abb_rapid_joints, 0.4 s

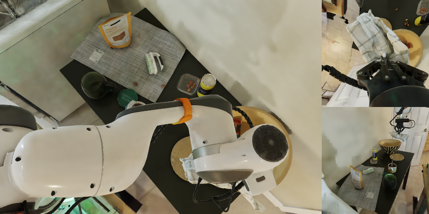R joints -43 9 -1 -110 -1 122 33, 440 -420 276, 1 -3 -100, 97 24 0, 10. Camera 242 -311 1104, 23 20 -95, 64 -77 0
MoveAbsJ [-42.8,9.4,-0.6,-109.5,-0.9,121.8,33.0], vmax, fine, tool0;
g_MoveTo 9.7;

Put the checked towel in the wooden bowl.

MoveAbsJ [-42.9,22.5,2.5,-90.1,-1.0,113.6,13.7], vmax, fine, tool0;
g_MoveTo 0.2;
